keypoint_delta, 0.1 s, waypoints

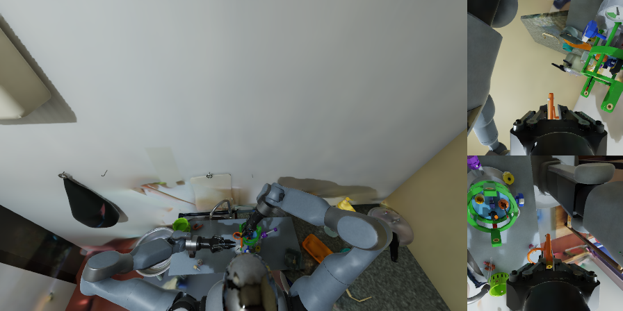R 38 936 346, -51 80 -32, -3 -39 -92, 13. L -6 1000 322, 100 -1 -4, 3 39 92, 20. Camera 1313, 0 72 70, 100 1 0

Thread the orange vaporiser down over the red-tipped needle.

R501500498499495492499505515 L489501500499506509501498503
